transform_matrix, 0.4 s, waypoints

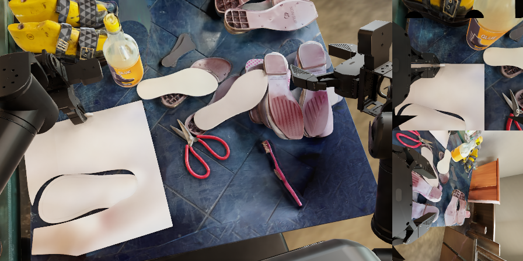R 481 -343 166, 78 21 -59, 25 -97 -2, 108. L 556 237 23, 4 1 -100, -100 -1 -4, 9. Camera 156 25 807, 32 -9 -94, -28 -96 0
right matrix: 0.579 0.247 0.777 0.481 0.130 -0.969 0.211 -0.343 0.805 -0.022 -0.593 0.166; gripper: 0.108
left matrix: 0.007 -0.999 0.037 0.556 -1.000 -0.007 0.012 0.237 -0.011 -0.037 -0.999 0.023; gripper: 0.009

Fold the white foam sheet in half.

left matrix: -0.007 -0.939 0.345 0.528 -1.000 0.008 0.000 0.233 -0.002 -0.345 -0.939 0.097; gripper: 0.000
